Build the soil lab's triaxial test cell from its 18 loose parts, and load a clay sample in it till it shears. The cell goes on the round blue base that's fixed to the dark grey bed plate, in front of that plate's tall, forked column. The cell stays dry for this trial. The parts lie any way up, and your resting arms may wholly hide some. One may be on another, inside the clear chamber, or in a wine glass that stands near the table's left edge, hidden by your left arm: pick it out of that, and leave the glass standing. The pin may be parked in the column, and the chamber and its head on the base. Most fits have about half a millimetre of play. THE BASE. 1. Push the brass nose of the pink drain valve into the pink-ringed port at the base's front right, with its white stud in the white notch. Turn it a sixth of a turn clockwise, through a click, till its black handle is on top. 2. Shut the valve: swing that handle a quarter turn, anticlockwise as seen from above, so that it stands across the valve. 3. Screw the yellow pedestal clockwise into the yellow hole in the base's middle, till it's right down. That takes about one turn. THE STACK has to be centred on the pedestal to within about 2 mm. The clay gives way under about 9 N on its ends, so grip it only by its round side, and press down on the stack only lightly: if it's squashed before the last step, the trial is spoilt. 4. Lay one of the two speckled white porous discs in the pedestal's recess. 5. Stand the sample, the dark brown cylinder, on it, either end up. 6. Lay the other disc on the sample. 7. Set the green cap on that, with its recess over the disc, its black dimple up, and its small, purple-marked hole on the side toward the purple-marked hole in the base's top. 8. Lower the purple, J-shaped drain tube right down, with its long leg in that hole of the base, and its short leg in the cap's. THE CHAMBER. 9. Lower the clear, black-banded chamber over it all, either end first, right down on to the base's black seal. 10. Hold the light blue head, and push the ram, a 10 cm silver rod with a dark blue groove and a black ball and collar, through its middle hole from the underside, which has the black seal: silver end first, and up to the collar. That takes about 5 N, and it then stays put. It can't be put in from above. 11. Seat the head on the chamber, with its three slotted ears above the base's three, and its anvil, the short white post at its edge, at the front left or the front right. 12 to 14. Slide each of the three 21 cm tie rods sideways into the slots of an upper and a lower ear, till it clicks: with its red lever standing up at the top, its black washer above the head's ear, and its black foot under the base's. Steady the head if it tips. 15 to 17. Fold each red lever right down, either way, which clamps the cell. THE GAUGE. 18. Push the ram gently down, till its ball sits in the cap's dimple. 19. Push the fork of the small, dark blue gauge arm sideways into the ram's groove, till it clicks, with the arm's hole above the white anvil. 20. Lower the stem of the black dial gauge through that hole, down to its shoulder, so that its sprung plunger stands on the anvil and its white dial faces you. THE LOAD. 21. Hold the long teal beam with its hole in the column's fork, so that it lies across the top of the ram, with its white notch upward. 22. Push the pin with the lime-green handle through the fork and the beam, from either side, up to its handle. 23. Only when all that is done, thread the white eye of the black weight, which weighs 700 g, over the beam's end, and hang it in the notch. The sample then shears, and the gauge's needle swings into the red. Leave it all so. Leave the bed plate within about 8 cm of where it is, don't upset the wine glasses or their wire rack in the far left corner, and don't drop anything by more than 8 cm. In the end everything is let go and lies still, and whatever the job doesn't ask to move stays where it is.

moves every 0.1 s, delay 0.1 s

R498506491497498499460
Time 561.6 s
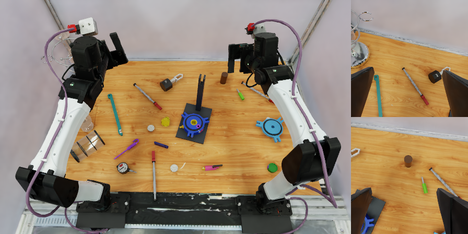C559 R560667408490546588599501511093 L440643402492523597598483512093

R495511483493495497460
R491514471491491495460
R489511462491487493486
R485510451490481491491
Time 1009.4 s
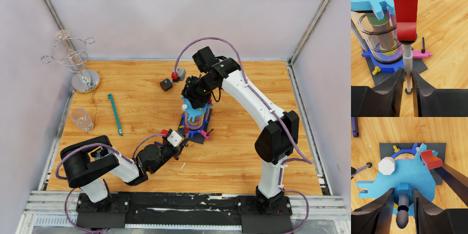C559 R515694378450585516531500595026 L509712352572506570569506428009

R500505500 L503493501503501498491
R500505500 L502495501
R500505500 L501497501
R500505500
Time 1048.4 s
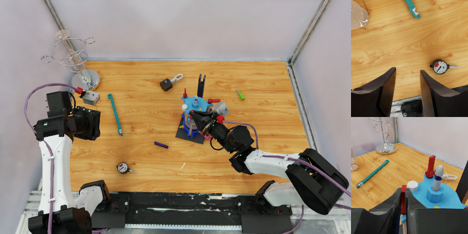C559 R512685364428481567568500573006 L424693351515582555596500472030

R492500488512473491495
R492501489519477487495
R493501490525481484495
R493502490530487482495
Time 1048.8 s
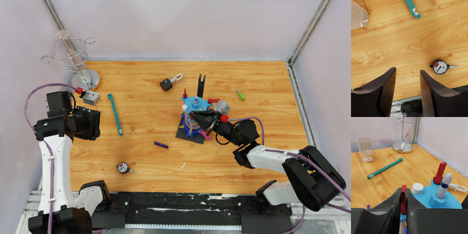C559 R512685362414481548551485585006 L424693351515582555596500472030

R493503491533492482495
R494504492535496482495
R495505493536498482495
R496506494537500482495
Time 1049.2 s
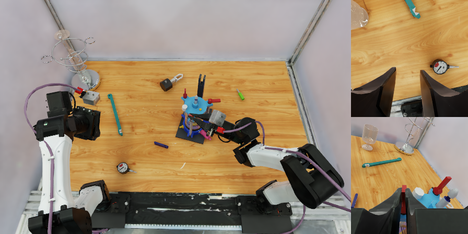C559 R510686360408483535539452579006 L424693351515582555596500472030

R497506494537501483495
R497507494537502483495
R497508495537503483495
R498508495538503483495
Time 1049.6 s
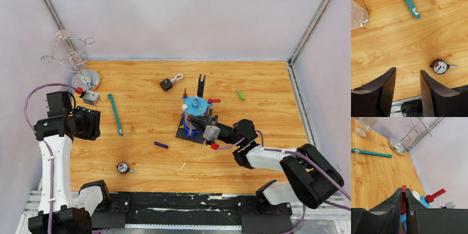C559 R509688358405488529528424559006 L424693351515582555596500472030

R498508496538503483495
R498509496538502484495
R499509497538502484495
R499509498537502484495
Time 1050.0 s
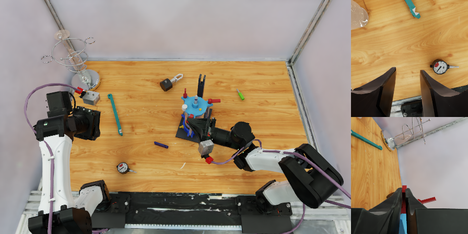C559 R508691356404494526514406530006 L424693351515582555596500472030

R499510499536502485495
R500509499528502488495
R500508500521501491495
R500505500513501494495
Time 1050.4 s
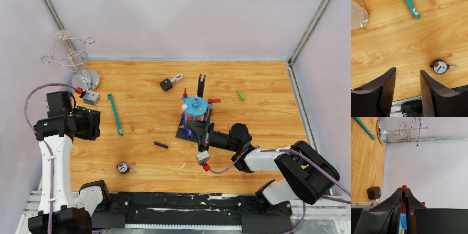C559 R508694356403500525501400503006 L424693351515582555596500472030

R500503500508501497495
R500502500505501498495
R500502500504501498495
R500502500504501498495
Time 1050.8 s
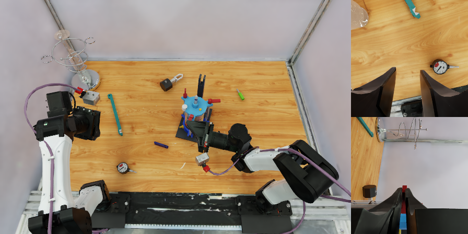C559 R508694356403500525500400500006 L424693351515582555596500472030

R500502500504501499495
R501502501504501499495
R501502501503501499495
R501501501
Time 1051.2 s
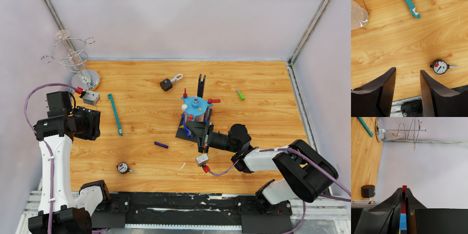C559 R508694355403500525499400497006 L424693351515582555596500472030

R501501501501501499521
R501501502500501499521
R501502501499501500519
R500503500496500501500
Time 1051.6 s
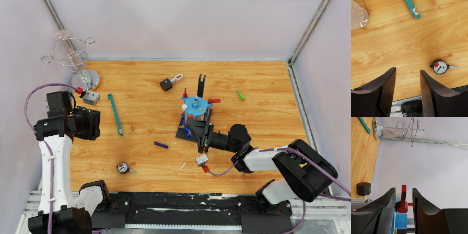C559 R508694356404500526498400492025 L424693351515582555596500472030

R500503500495500501500
R500501499495500501500
R500500499496500501500
R500500499497499501500
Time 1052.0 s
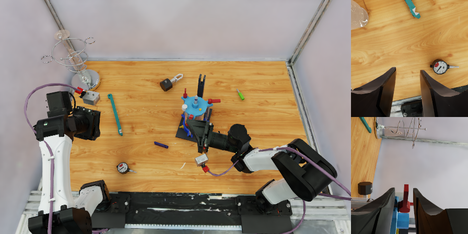C559 R508695356404501527497400494026 L424693351515582555596500472030

hold
R500499498
R500498498
R500498499
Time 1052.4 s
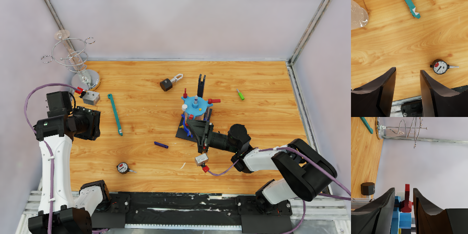C559 R508695356404501527498400497026 L424693351515582555596500472030

hold
hold
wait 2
R502505495498497499500 L499497505502497502494
R505511491495495498500 L497494511505494505494
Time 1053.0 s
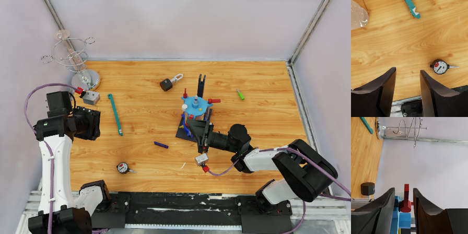C559 R508695356404501526498400497026 L424693351515582555596501472029

R514513487492495498500 L505492514507493506495
R523513487491496498500 L513490515509493507500
R533512491487502498500 L524488516511493506500
R537515494482507497500 L530488517512492505500
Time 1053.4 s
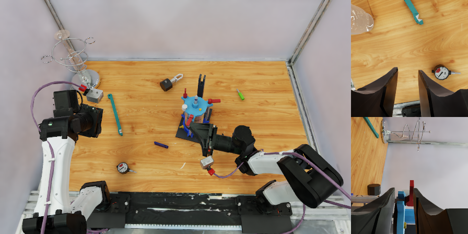C559 R514697353403503524497400502026 L428691354509580560596509474025

R536517497476512497500 L537486519515492504500
R534520499471516496500 L541485521517491503500
R531524500466518496500 L544484522519491500500
R531529500463520496500 L545482524520490498500
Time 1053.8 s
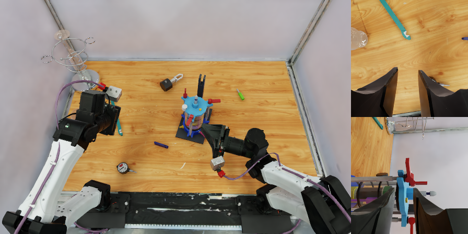C559 R524694350406506533499401517026 L444687357509572569595516472025

R532529501461522497500 L547483526521490495500
R532525502460524498500 L550483527521491493500
R533516502459527500500 L552482526522492490500
R533511501459529501500 L553480526522492487500
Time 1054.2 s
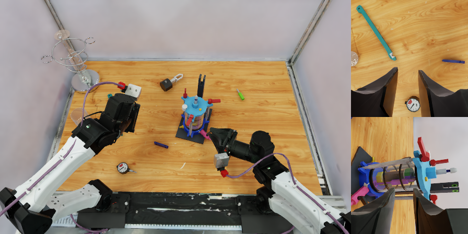C559 R531698348413519545505411546026 L460685362511560579595517474025

R535510499458531502500 L553480526521493485500
R536510497457533503500 L554480526519494484500
R537510497458535504500 L553481526518495484500
R537508496459537504500 L553481525516496483500
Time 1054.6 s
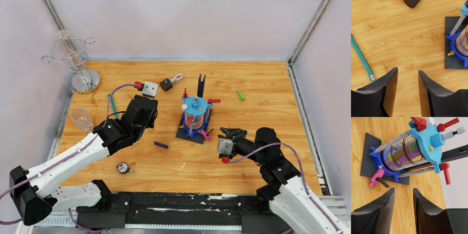C559 R540697348427534559525433570026 L477682368516546587597511477025

R537505495461538505500 L554482526514497484500
R536503495463538505500 L555483526512498484500
R535503495464539506500 L556483527510500487500
R534503494466540506500 L557481527508502488500
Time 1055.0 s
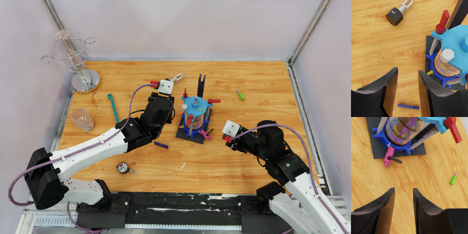C559 R548696346444551565552461576026 L493684375520539590597505477025

R536502495467542505500 L547480527506502490500
R536500495469542505500 L538484526505502493500
R536498495472542504500 L523490519503500496500
R536497495474541504500 L512495513501499499500
